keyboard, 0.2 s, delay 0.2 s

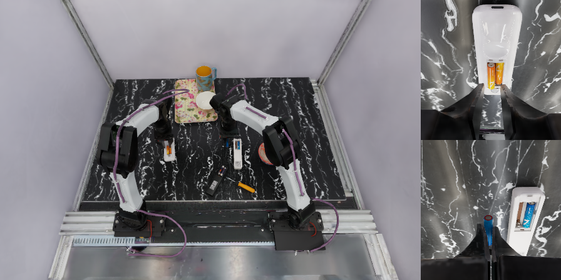R 64 909 527, 4 99 16, 100 -3 -5, 9. L -211 902 505, -2 99 10, 99 1 13, 22. Camera 958, -1 86 50, 100 1 0

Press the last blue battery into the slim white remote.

R> d7 w1 x9 L> r1
